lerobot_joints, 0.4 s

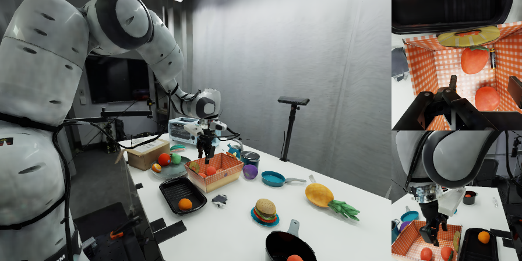R joints 11 24 4 -111 5 130 22, 570 163 132, -12 6 -99, 19 98 4, 67. Camera 107 -411 486, 57 78 -26, 80 -60 -3
{"j1.pos": 10.6, "j2.pos": 23.9, "j3.pos": 3.7, "j4.pos": -111.3, "j5.pos": 4.8, "j6.pos": 129.7, "j7.pos": 22.4, "grip.pos": 76}

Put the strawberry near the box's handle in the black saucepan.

{"j1.pos": 10.7, "j2.pos": 25.6, "j3.pos": 3.9, "j4.pos": -113.2, "j5.pos": 4.8, "j6.pos": 133.4, "j7.pos": 22.5, "grip.pos": 76}
